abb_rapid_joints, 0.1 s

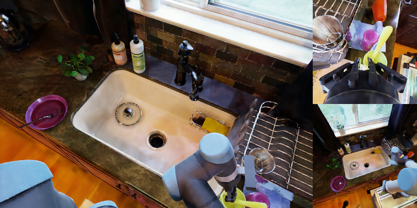R joints -212 -91 139 -153 -110 38, -177 -378 77, -43 -3 -90, -28 96 9, 24. Camera -18 -148 805, 27 -47 -84, -88 -48 -1
MoveAbsJ [-211.9,-91.3,138.7,-153.3,-110.2,38.1], vmax, fine, tool0;
g_MoveTo 23.6;

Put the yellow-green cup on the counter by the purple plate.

MoveAbsJ [-211.8,-91.2,138.6,-153.2,-110.2,38.1], vmax, fine, tool0;
g_MoveTo 0.0;
